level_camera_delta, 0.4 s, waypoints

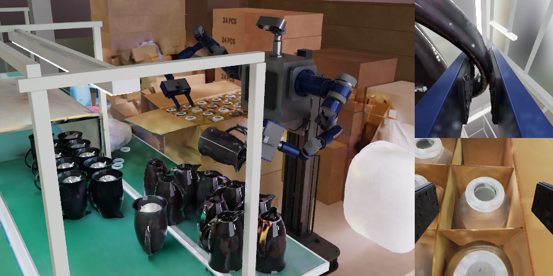R -123 634 2274, 45 60 -66, -83 0 -56, 79. L 127 536 1577, -89 -43 -14, 39 -88 28, 11. Camera 946, 0 34 94, 100 0 0

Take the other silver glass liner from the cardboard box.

R510525485500500500492 L500500500500500500489
